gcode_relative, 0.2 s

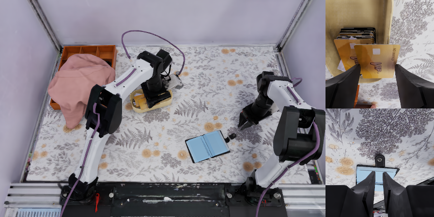R 260 -298 66, -6 7 -100, -87 -50 2, 13. L 382 82 69, 3 -8 -100, -94 -33 0, 53. Camera -173 8 964, 50 2 -87, 1 -100 -2

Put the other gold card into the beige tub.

T2 G91 G1 X6.1 Y2.6 Z-0.2 A-0.1 B-0.1 C-0.1 S46.3
